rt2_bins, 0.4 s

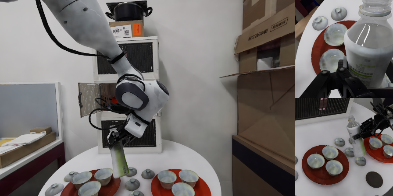R 479 -41 214, 6 68 -73, 92 -32 -22, 56. Camera 25 -382 459, 92 37 -6, 37 -93 -4

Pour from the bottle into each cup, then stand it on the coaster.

0 135 91 128 132 132 102 209
